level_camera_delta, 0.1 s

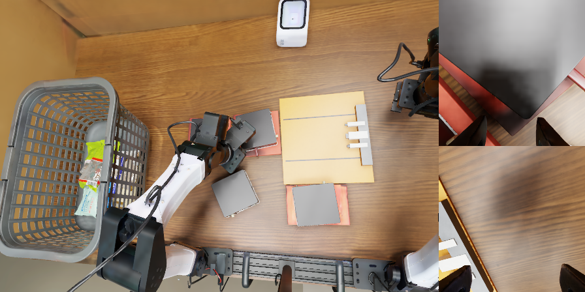R 285 746 231, 0 100 0, 95 0 -30, 64. L -154 822 168, 19 96 22, 74 1 -67, 35. Camera 858, -24 95 22, 97 24 0

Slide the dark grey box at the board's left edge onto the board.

R500500500500500500499 L492503507497538505505
